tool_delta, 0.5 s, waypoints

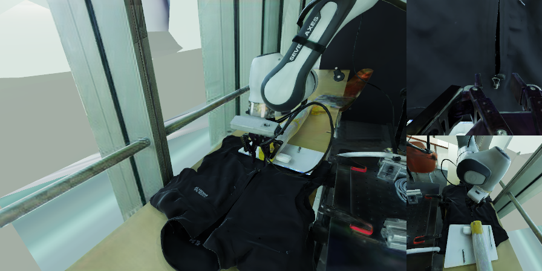R 167 389 583, -2 100 -3, -79 0 62, 41. Camera 474, -3 42 90, 100 8 0

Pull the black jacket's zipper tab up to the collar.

R495510533500495499499
